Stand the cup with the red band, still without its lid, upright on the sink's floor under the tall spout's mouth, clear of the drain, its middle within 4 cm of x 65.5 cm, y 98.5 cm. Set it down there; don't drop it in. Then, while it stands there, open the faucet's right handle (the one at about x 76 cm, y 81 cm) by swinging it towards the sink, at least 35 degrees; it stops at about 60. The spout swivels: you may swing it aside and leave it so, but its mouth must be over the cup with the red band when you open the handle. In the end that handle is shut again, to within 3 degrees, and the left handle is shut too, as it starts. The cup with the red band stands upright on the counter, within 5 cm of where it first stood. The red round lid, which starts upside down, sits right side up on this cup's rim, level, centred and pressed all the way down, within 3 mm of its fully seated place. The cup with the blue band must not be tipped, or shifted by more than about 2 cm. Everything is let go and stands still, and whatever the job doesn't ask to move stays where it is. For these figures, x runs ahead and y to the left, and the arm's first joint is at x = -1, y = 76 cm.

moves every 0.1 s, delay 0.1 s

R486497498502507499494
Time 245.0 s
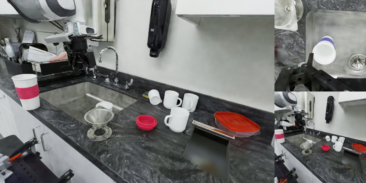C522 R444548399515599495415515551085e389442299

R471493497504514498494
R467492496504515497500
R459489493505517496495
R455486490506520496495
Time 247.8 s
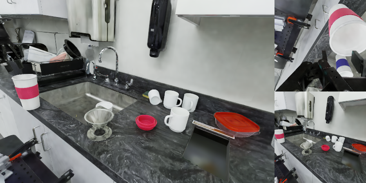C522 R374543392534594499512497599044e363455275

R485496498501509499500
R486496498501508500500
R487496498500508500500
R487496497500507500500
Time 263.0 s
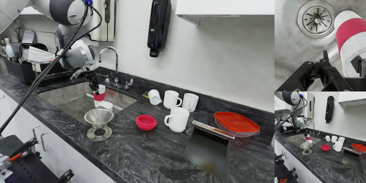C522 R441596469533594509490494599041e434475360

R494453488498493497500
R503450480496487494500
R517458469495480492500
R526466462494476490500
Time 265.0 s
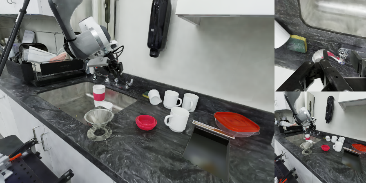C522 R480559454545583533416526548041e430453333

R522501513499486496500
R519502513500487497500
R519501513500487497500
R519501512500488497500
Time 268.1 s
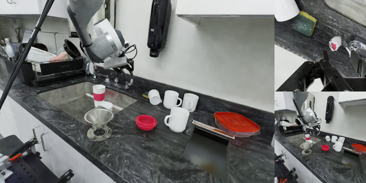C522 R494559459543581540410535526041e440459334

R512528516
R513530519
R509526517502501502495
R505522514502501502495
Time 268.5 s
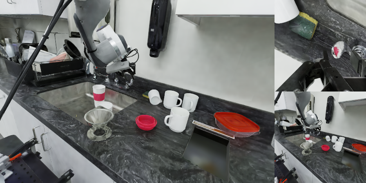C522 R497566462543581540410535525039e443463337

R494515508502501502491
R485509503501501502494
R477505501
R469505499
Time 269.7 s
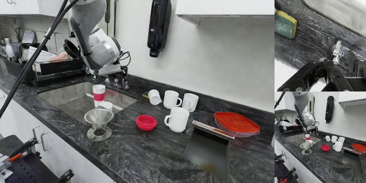C522 R484569466541581542409533525030e441463340

R487501496500503500500
R487501496500503499500
R490502496499503499500
R493502494499503499500
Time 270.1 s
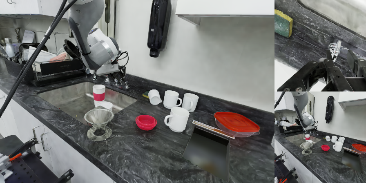C522 R480569467541581543409533525030e440463341

R496502493499503499500
R498502492498503499500
R499502492498503499500
R499502492498503499500
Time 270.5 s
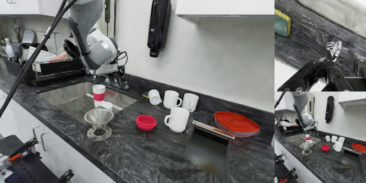C522 R480569467541581543409533525030e439462341

R499501493499503500500
R499500495
R500499497
hold
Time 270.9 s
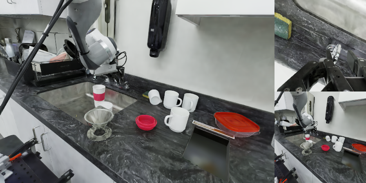C522 R479570465542581541410533526030e439462341

hold
hold
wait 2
R508501498
R517501494
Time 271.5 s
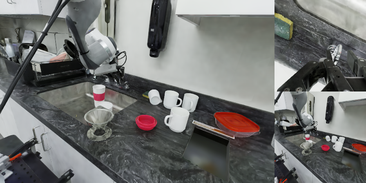C522 R480569465542581541410534527030e438461340

R526501494
R530500495
R532498500
R533498506501497501500
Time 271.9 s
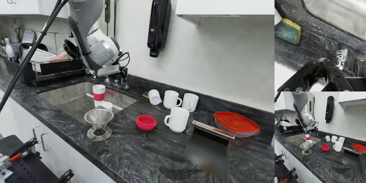C522 R486570462544581539411535529030e439462340

R530499511502497501500
R527501515502496502500
R521504517502496503500
R517505517502496503500
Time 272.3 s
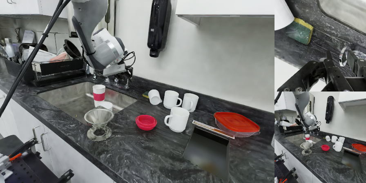C522 R494568461545581538411536529030e441463339

R514505517502496503500
R513505517502496502500
R513505516502497502500
R514505515502497502500
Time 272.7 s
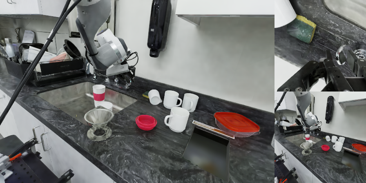C522 R497569463545581538411536529030e443465340

R511505514502497502500
R509505512501497502500
R507505511501497502500
R505505510501497502500
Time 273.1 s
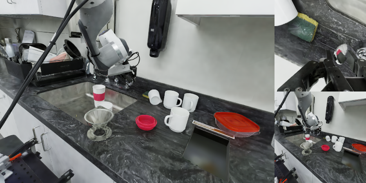C522 R499569464545581539411535529030e444466340

R503502509501497502514
R501499508501497502514
R496482502501498502511
R489466497502498502500
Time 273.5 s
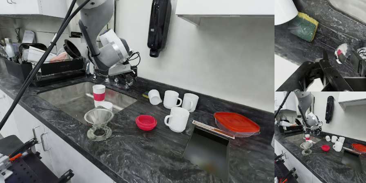C522 R500568464544581539411535528043e444465340

R482457491502500502500
R475454482501503501500
R465471475501510503500
R457489471501516505500
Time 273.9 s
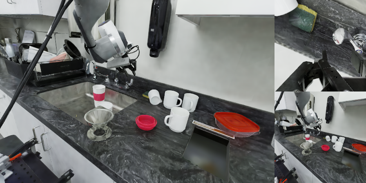C522 R494556465542581541410531532044e439460337

R466500474500514505500
R464506475500517505500
R463507476501520506500
R471505480501516505500
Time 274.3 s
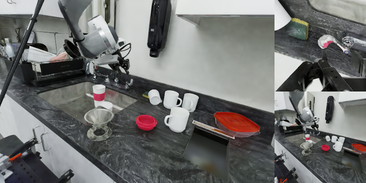C522 R484557459543583535415525546044e432455335

R467505480502518505500
R464506479502520506500
R459509481503524507500
R455511484503525507500
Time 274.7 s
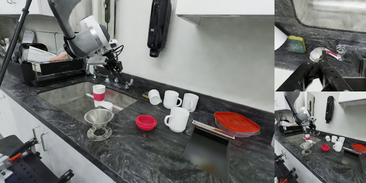C522 R475560456543585530422518560044e427453335

R455513489503525507500
R457515494503526508500
R459518500504526508500
R460522507504526508500
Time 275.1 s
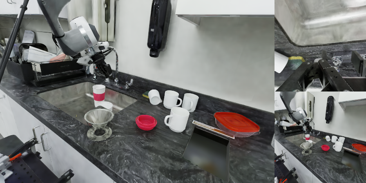C522 R462564454543587522438510578044e423452337

R462526514504525509500
R465530522504524510500
R477524521503518508500
R480525523502517508500
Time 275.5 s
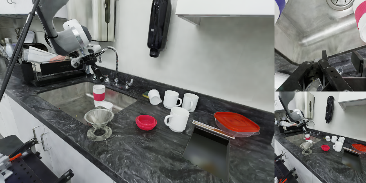C522 R448570457541590516460502592044e422455343

R482524522502517507500
R481523522502516507500
R485518518501512505500
R487515517501510505500
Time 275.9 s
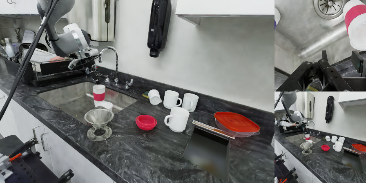C522 R443575461538592512472499596044e424458348

R490513515501510504500
R490512514501509504500
R491512512501508504500
R491511511501507504500
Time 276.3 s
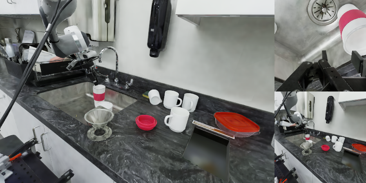C522 R440578464536593511480496598044e424461352

R493511510500507503500
R493510509500507503500
R493510510500507503500
R494509509500505503500
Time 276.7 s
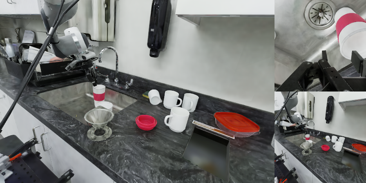C522 R438580465535593510486495599044e425463354

R496507507500504502500
R498506506500503501500
R499504504
R500504504
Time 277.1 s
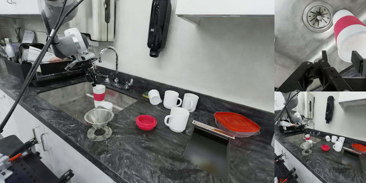C522 R437581466534594509488494599044e425464355

R500503504
R500503504
R500503503
R499502502
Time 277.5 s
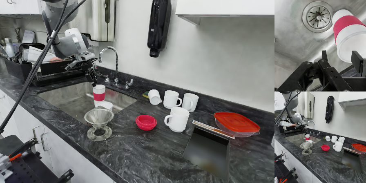C522 R437581467534594509490495599044e425465356

hold
hold
hold
hold
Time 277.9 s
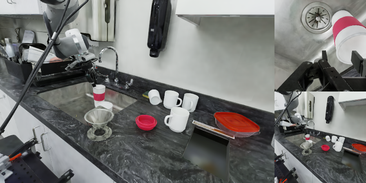C522 R436582468534594509490495599044e425466357

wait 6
R505512504
R510525509
R510527511
R511532513
R511533514
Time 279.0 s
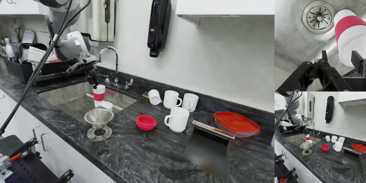C522 R438586467534594506491496600044e426468359

R510530513
R508526513503498500500
R505518512503498500500
R503510512503498500500
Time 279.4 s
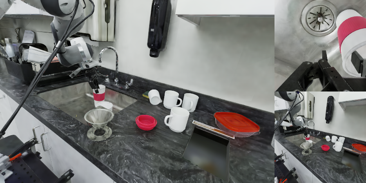C522 R441595468533594505492498600044e428472362

R502505512503498500500
R501503511503498500500
R501503509503497500460
R501504508503497500460
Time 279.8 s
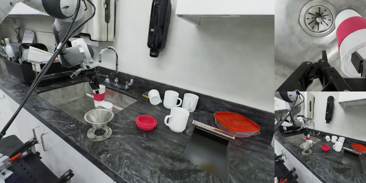C522 R441595469533594505492497600042e428474363

R501505507503498500460
R501504505502499500469
R501502503501500500478
R501500501501500500487
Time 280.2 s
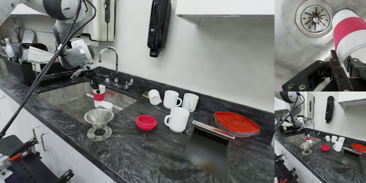C522 R442596471533594508490495599010e429474363

R500499501500500500493
R500499500500500500493
R500499500500500500493
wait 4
R499488498
R498476496
R493460490
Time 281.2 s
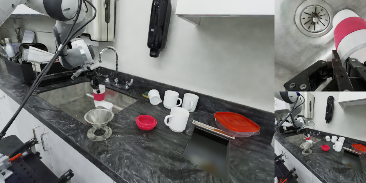C522 R442596471533594508490495599008e428474363

R489446483
R485434472
R482429460
R487445461496500498493
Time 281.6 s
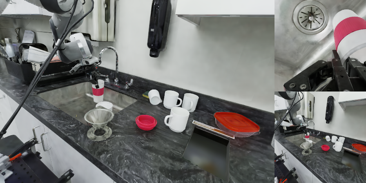C522 R438583471532594511490491599008e426468359

R492463465496500498493
R497481471496499498493
R499491476496499500493
R499495481496500500493
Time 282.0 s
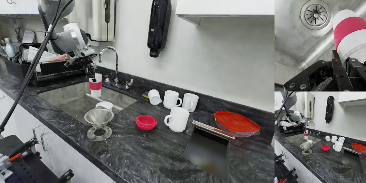C522 R436575467534593511490492599008e423461353

R499493484497500501493
R499491488
R499491491
R499493494
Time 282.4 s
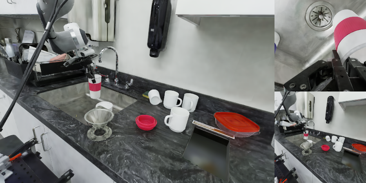C522 R436574463533594509490494599008e422460351

R499497497
hold
R500502501
R501503502
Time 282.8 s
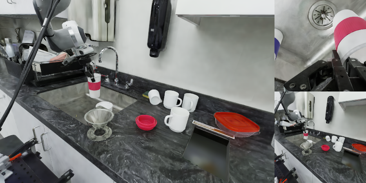C522 R436573462533594508490495599008e421458350

R501502503
R501502503
R500502503
R500502503
R500502503
R500502503
R491483497
R481463490
R473445483
R470431476
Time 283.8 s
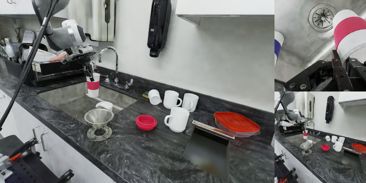C522 R433570462531595508491495599008e419457348

R467433463500500496493
R465442451499501496493
R469462445499502495493
R473478443499503495493
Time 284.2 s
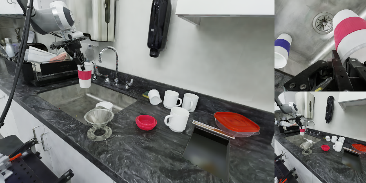C522 R419551454530595508491494599008e407448337

R479489445500503495493
R481494447500504496493
R481496449501504497493
R479495452502503497493
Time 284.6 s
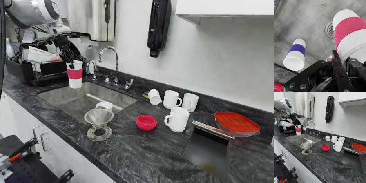C522 R411549442531595505494497600008e397444326

R478494454503503496493
R478494455504503496493
R478494456504503496493
R479494457504503496493
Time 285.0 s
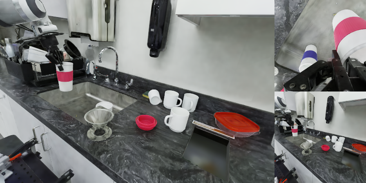C522 R401550427531595502497499600008e385443314

R480494457504504496493
R481494457504504497493
R481494456504505497493
R481493455504506497493
